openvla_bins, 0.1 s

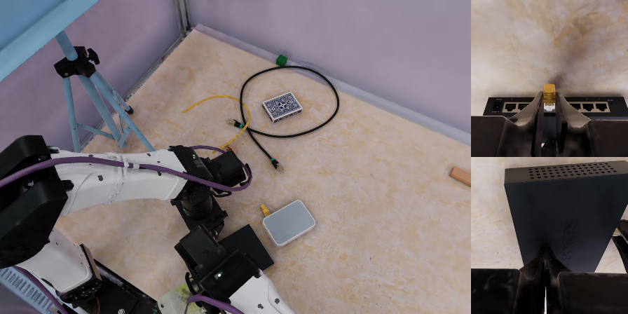R -9 241 692, -14 36 92, -51 -83 25, 0. L -57 170 750, 0 48 87, 86 -45 25, 12. Camera 762, 0 -48 -88

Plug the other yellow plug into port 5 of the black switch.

128 128 128 128 128 128 0 129 129 128 128 128 128 0
